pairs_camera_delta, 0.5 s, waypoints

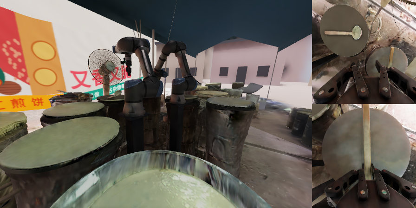R -42 -197 1707, -37 89 25, 10 -23 97, 23. L -335 -358 1484, 0 97 23, 10 -23 97, 55. Camera 288, 0 -97 -23

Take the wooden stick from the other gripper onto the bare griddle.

R: position x=+0 y=+25 z=+6 grip=-23 | L: rotation rx=+0.0 ry=+0.0 rz=+0.0 grip=+1
